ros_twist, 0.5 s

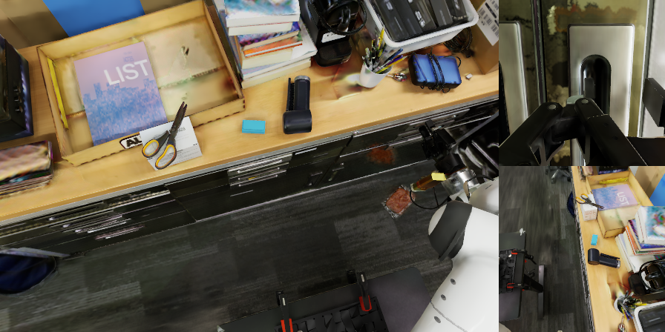R 601 -424 243, 99 17 0, 0 -1 100, 44. Camera 268 210 1340, 29 -6 -95, -23 -97 0

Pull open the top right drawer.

twist: {linear: {x: 0.020, y: 0.000, z: 0.001}, angular: {x: -0.01, y: -0.01, z: 0.00}}
gripper: {position: 0.004}
